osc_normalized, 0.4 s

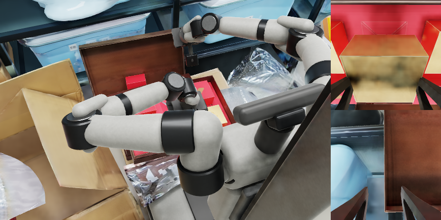R 601 -67 125, 57 -13 -81, 15 99 -6, 42. L 301 52 99, 17 7 -98, 3 100 7, 76. Camera -263 322 1082, 51 -19 -84, -34 -94 0

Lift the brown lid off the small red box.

[0.001, -0.001, 0.000, 0.000, 0.000, 0.000, 0.08, -0.010, 0.010, -0.100, 0.000, 0.005, -0.001, -0.61]
